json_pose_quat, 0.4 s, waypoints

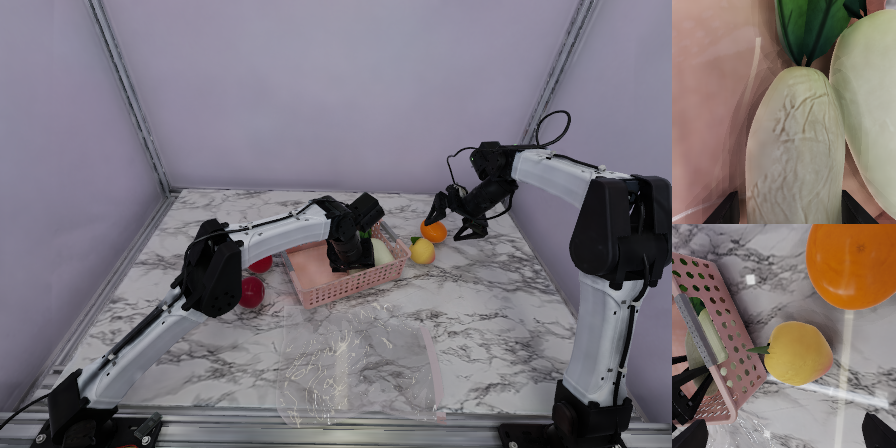R 430 -270 126, 15 47 -87, -4 -88 -48, 92. L 388 -60 26, 30 -25 -92, -5 -97 24, 58. Camera -174 3 648, 76 -1 -65, 1 -100 2
{"right": {"position": [0.430, -0.270, 0.126], "rotation": [0.244, -0.967, 0.037, -0.069], "gripper": 0.092}, "left": {"position": [0.388, -0.060, 0.026], "rotation": [0.125, 0.980, -0.005, 0.155], "gripper": 0.058}}

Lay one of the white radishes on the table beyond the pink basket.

{"right": {"position": [0.429, -0.270, 0.125], "rotation": [0.246, -0.966, 0.034, -0.067], "gripper": 0.093}, "left": {"position": [0.396, -0.063, 0.031], "rotation": [0.130, 0.977, -0.012, 0.172], "gripper": 0.054}}
